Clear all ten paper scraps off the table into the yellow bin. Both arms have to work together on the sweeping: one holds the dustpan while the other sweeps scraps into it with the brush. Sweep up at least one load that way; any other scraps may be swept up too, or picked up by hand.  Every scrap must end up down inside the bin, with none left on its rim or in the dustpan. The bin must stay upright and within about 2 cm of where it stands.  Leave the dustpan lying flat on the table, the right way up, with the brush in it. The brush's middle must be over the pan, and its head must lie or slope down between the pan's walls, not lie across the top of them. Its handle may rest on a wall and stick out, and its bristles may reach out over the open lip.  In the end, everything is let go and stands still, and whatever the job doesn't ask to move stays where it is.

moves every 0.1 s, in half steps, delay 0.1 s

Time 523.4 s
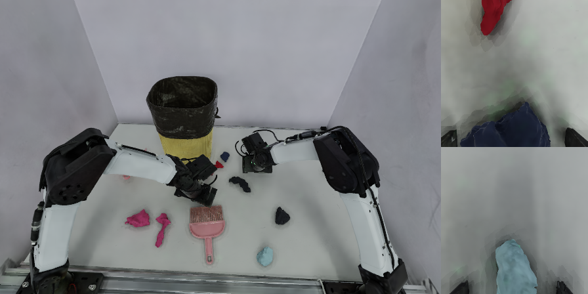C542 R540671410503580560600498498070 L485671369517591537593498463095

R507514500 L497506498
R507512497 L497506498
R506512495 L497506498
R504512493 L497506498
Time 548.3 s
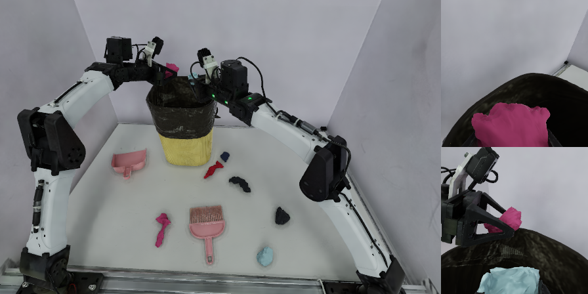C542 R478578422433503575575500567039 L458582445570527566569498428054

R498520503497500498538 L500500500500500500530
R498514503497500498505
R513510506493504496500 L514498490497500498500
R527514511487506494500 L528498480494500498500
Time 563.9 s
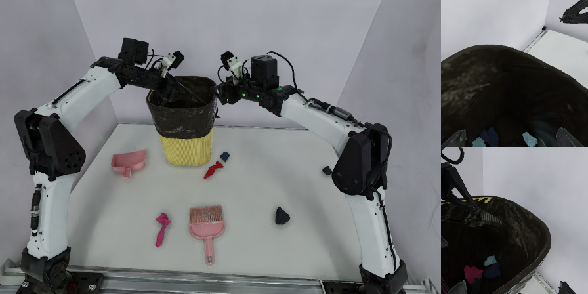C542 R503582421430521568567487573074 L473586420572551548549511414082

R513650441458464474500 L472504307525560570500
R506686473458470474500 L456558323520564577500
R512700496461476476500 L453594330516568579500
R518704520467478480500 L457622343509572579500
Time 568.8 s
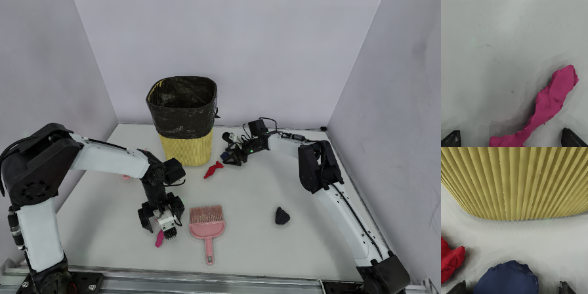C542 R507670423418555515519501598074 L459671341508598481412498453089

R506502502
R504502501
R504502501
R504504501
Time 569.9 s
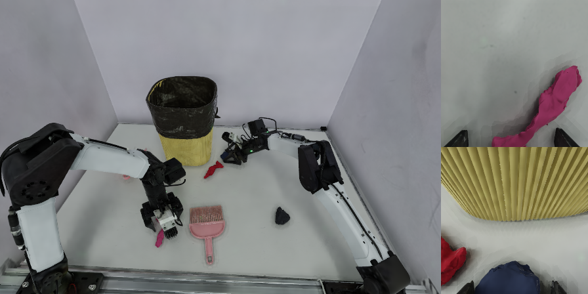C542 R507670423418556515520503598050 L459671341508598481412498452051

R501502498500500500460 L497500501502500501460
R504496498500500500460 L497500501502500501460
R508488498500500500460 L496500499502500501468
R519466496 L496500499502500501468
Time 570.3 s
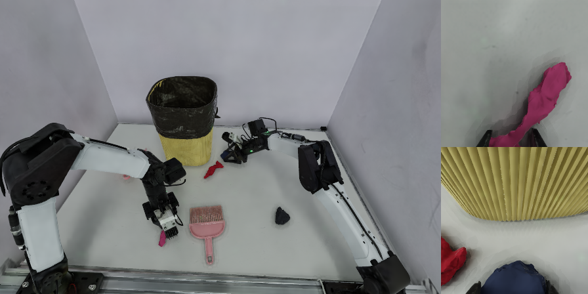C542 R507670423418555515519503598050 L460671341508598480412498452034

R531444494 L496500499502500501468
R551402493499506497490 L496494499
R565362496501510498490 L496490502
R576314506510520500490 L495468504
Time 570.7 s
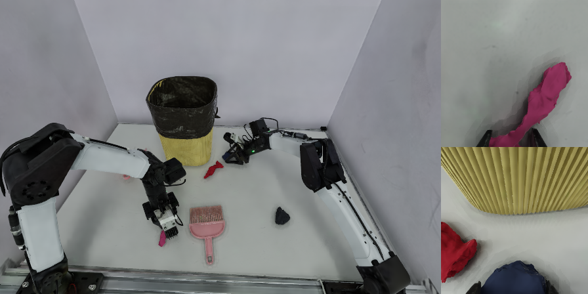C542 R512669419420559512521510597050 L460671341508598480412498452034

R575274517521526502490 L496444507
R561256517535532502490 L499404519503494499490
R546258514545534502490 L506366533508488496490
R518272505558536503490 L509332554514472490490
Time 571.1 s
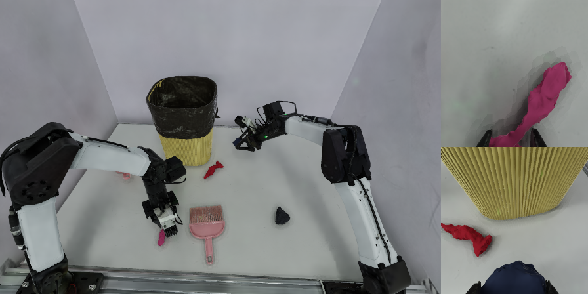C542 R521641419423558525533503594050 L461665342508598480413497452034

R494276505572534508490 L504316565516458487490
R465276495579532515490 L494308576514440483490
R439266483582528522490 L490308578512430479490
R424260473572528532490 L486306580510420471490
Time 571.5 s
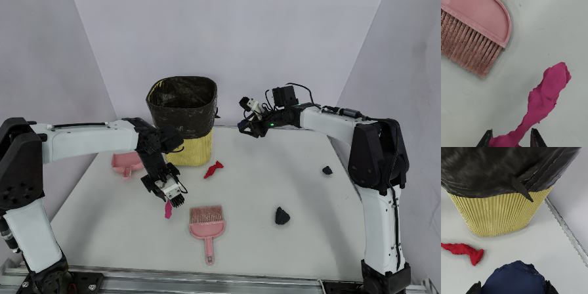C542 R519618416427548548545480587050 L464641356520598492426510433034

R425256471560528540490 L485304579509416462490
R421268485541530547490 L485304582507414451490
R417284497524530553490 L485306586505414443490
R404316524513532555490 L485308594506416434490
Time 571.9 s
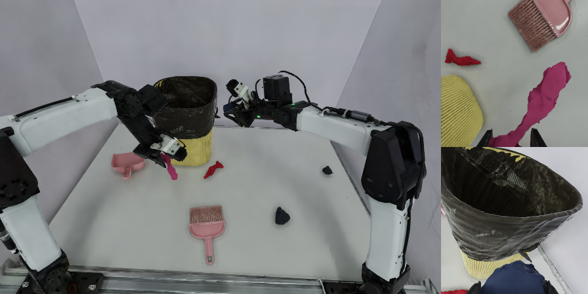C542 R504594410426529561555474579050 L462616372537592509463524410034

R392354548504532558490 L483308600508420428490
R392432562494530552490 L485308604513426424490
R396490567487528544490 L487304612521432420490
R425510553488524535490 L492310623525436418490
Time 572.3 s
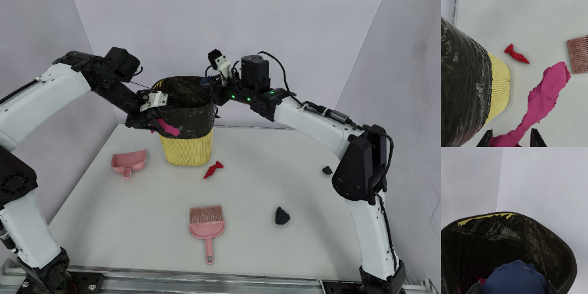C542 R484581417428512568567489573050 L458593388556577531509532406034

R448494537494522530490 L493314631527440417490
R480464518501516523490 L498338649525444420490
R502432508510514521490 L502358661522448421490
R511436502512510515490 L503406669515456425490
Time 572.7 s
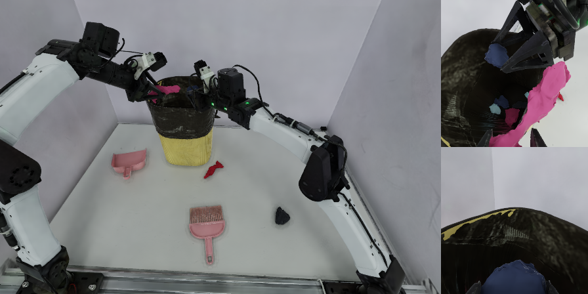C542 R476588422431512572572500569050 L458577408565554553546527416033

R510440500511508512490 L503444674510462429490
R508440498512506511490 L499478659506470438490
R508440498512506511490 L496488645507476444490
R507442497512506511490 L493476609510484453490
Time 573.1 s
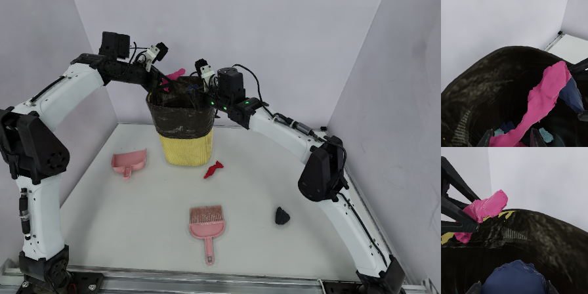C542 R477587423433511573574501568050 L459588434567543561566505425033

R505448496510504510490 L490456583514488461490
R502460497510502507490 L490426547521494473490
R501468496508500506490 L490406522525496481490
R501476496505500503490 L491410506523498487490
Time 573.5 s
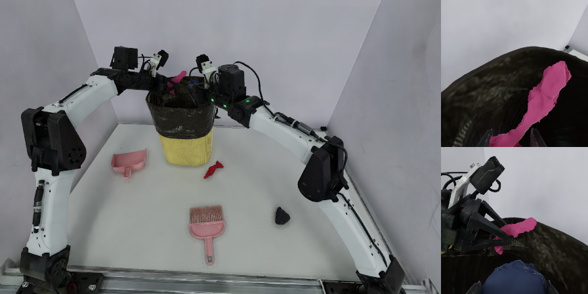C542 R478582423434506575575501566050 L459593444568537563569494428033

R502486497 L491414503523498491490
R502492497 L489418502522498493490
R501496496 L489420502523498494490
L490430500521498495490
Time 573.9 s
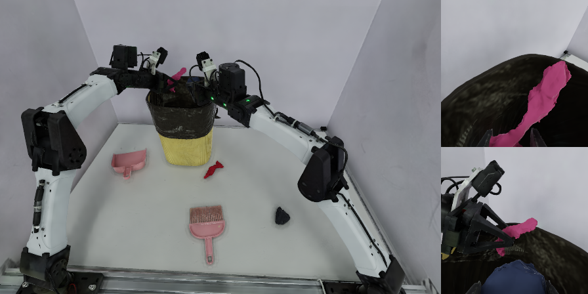C542 R478581423434505575575501566050 L459589445569533564569495428033

L491448499515498496490
L493460496509500497490
L497466491508500498490
L498470489
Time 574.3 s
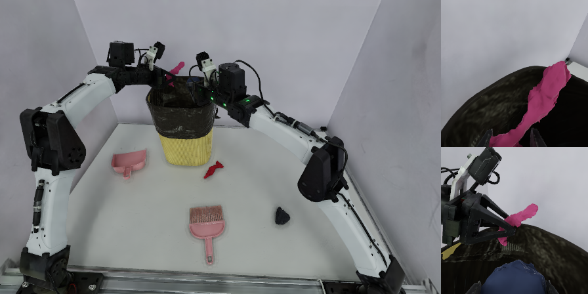C542 R477581423434505575575501566050 L458586446569529566570497428033

L500476490
L499492494
L500510500
R500506500 L502524504493500503490
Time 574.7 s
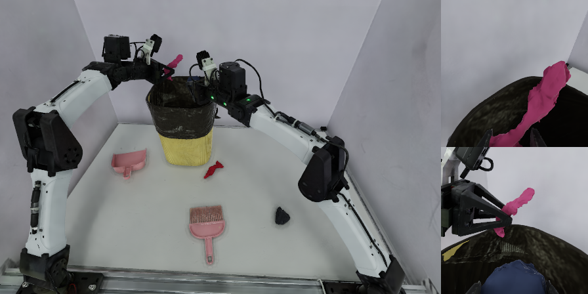C542 R478579422434504575575501566050 L458579444569525568570500428033

R499512502 L502526504493500503490
R498514503 L502526504493500503490
R498514503 L502526504493500503490
R499512502 L502526504493500503490
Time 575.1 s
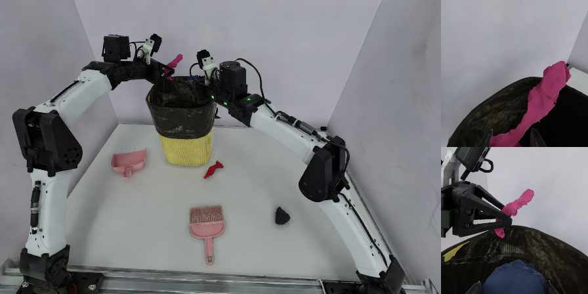C542 R478579422434504575575501566050 L458579444569525568570500428033

R499510502 L502524504493500503490
R499510502 L501522506
R499504502 L501518506
R499504502 L501512506
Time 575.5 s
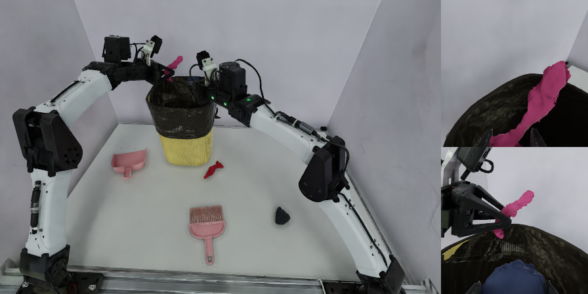C542 R478580422434504575575501566050 L458582444569527567570498428033

L502504504
L502494501
L500488500
L500488500
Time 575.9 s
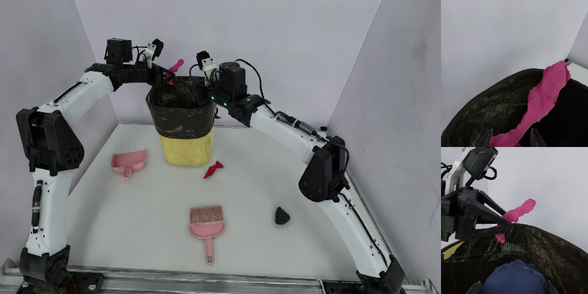C542 R478580422434505575575501566050 L458584445569529566570497428033

L500490500
L500492500
L500496500
hold
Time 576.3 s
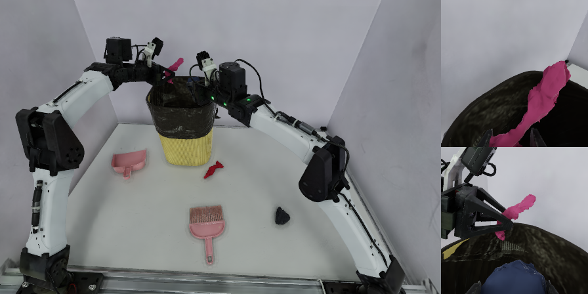C542 R478580422434505575575501566050 L458583444569528567570498428033

hold
hold
hold
R499504502
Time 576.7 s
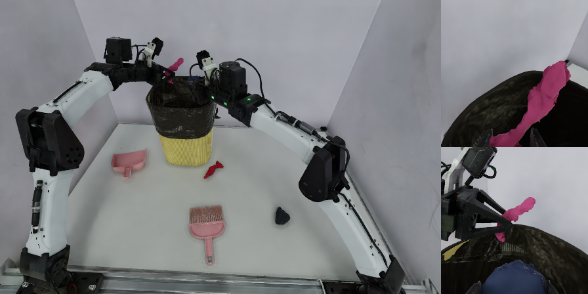C542 R478580422434504575575500566050 L458583444569528567570498428033

R499506502
R499508502
R499508502
R499508502
R499508502500500500532 L500498500501500498535
R499508502500500500532 L500498500501500498535
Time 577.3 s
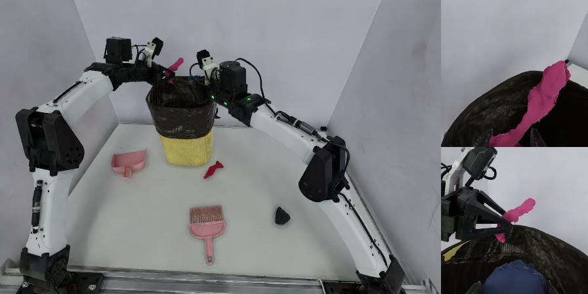C542 R478579422434504575575500566050 L458583445569528567570498428034

R499506502500500500530 L500498500500500500532
R499506502
R514508507498500496500 L510500485496500499500
R530510513496502492500 L521498473492502497500
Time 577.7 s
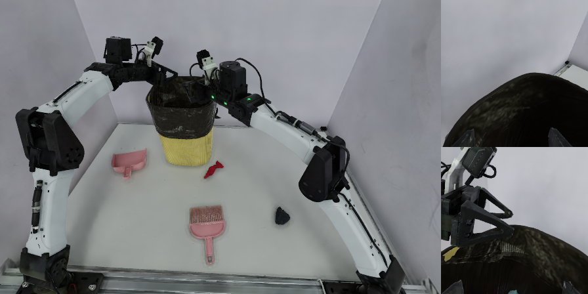C542 R478580422434504575575500566080 L458582445569527567570499428067

R569514523491508484500 L543492437486504493500
R605508530487512479500 L561476403482506488500
R659504533481516470500 L576452356480506484500
R694486528480520469500 L578428328482504480500
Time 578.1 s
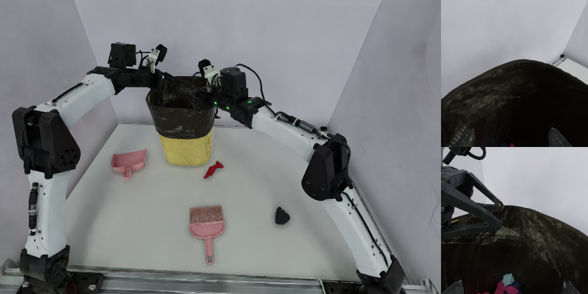C542 R486590426437517576577497564080 L464587435571534562568490427067

R707498508475520466500 L551440315481498482500
R701516489472518466500 L527458315481490485500
R683548470465514466500 L504504326480484491500
R671570462462512467500 L497540338481480496500
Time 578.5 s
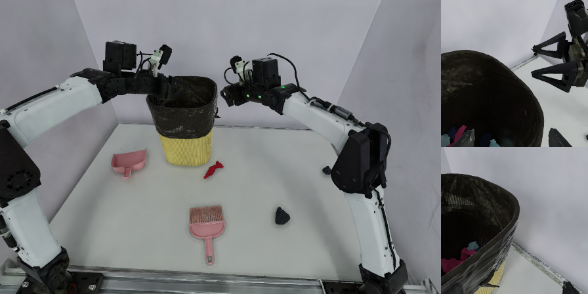C542 R517593430452536580584492554080 L472580404574534558566481428067

R666588456458512469500 L508582363478482504500
R665596450456514472500 L519610387476484510500
R664596444456514475500 L540634428473486518500
R659592441459516479500 L549656453470486526500
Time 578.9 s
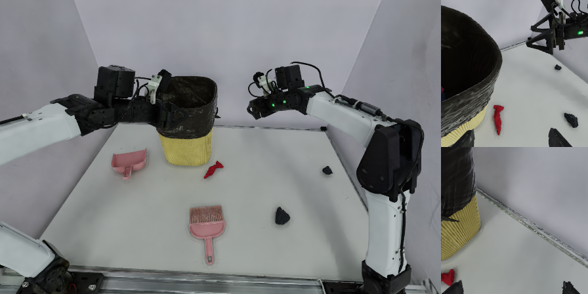C542 R545612424467562572587490548080 L477596380569546556570477432067

R656590437458516484500 L552668487470484533500
R652590437459518486500 L551686510470482537500
R652590434459520489500 L540700534474480542500
R653592432460520492500 L529696546477480545500
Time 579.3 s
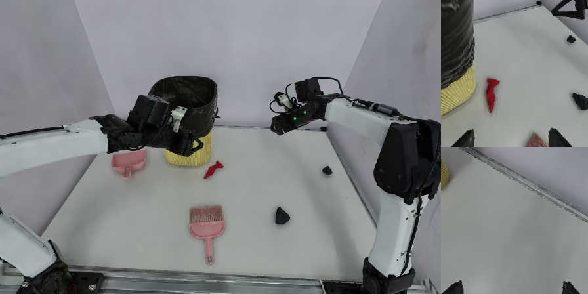C542 R566627418479576562590491542080 L485621380557565550576481438067

R652588429462522496500 L517670553485482540500
R652582427463522497500 L514642558492484536500
R651572424468524500500 L506606548497486529500
R651564421472524503500 L503584538499490523500
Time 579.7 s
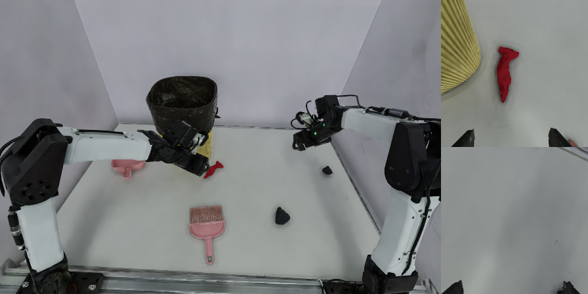C542 R590644410489587548595495530080 L486649387538580546583492445067

R643550418479522505500 L503544524503494514500
R634538420486520507500 L504514515504496508500
R605520431493516507500 L505496511505498503500
R579506447498510506500 L507492507
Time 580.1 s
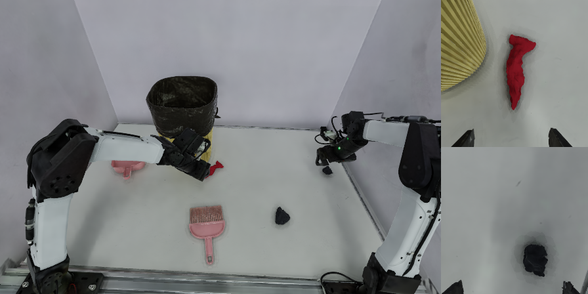C542 R613656398494592538599499517080 L486655389532582547585497447067

R539490471504504505500 L508494506
R514484483 L508494506
R500480490 L507496504
R498480492
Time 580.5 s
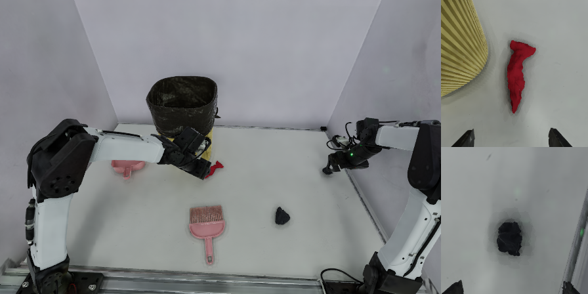C542 R618657395494592539599500515080 L487653390533581549585497447067

R498482492 L498510496
R500484490 L496510495
R500486490 L498506496
R502490489 L498504496
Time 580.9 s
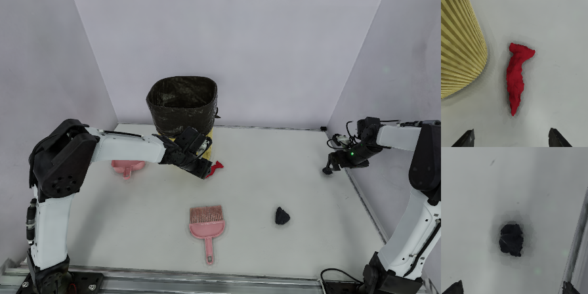C542 R618654395493591541599500516080 L487654390532581549585498447067

R502500489 L497504498
R500506490494500501500 L497504498
R498508492 L497504498
R496506495 L497502498
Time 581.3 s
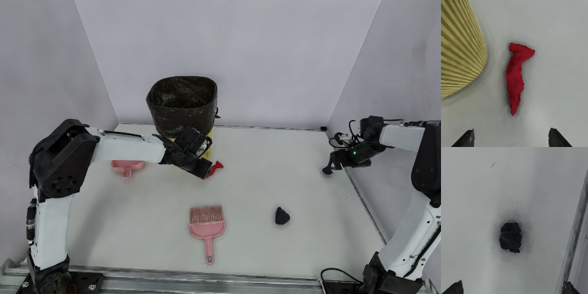C542 R618654394493591541599501515080 L487654390532581549585498447067

R498506499
R500504500
hold
hold
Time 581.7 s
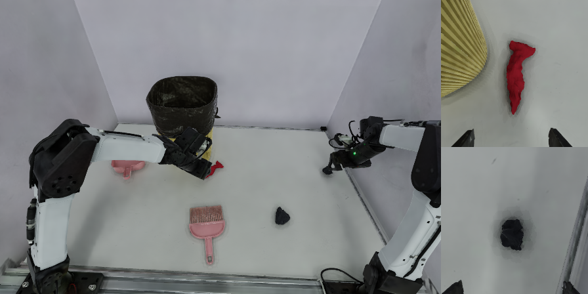C542 R618654394493591540599501515080 L487654390532582548585498447067

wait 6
R499520509500500500489 L503508502508500496500
R498536518500500500489 L508516506517500490500
R496566531500500500492 L514532512526500484500
R494588542 L520540516533500479500
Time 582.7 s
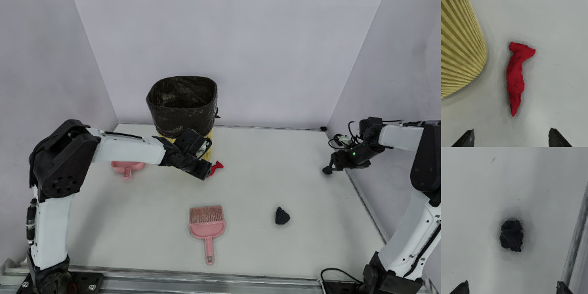C542 R618659395492592539599502515070 L486659389534579552585499447067

R495586543 L535538538531500480500
R492572543 L545540555527500482500
R494546537507502497500 L545538562521498487500
R495530533507504497500 L544528564517498490500
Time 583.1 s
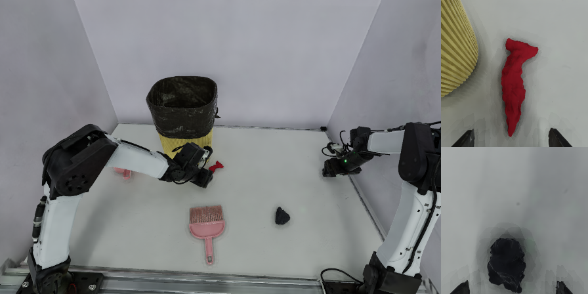C542 R618670398491593537599503516070 L490669393537574556584499446067

R496516527507504497500 L540500559516498487500
R497506522506504499500 L530496545511498491500
R498502518506502499500 L514496529509498494500
R497502515 L507496522506498495500
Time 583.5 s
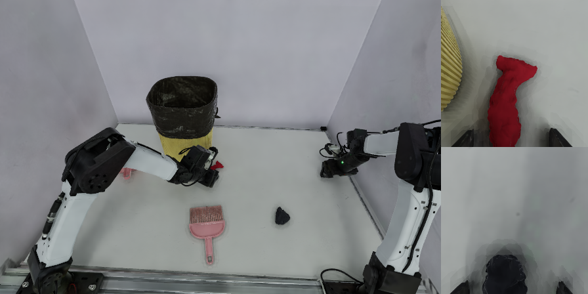C542 R618672400492592538599502516070 L495670398540570559584498446067

R497502515 L502496516505498496500
R498502513 L500496514
R498502511 L501496513
R497502508 L500496514
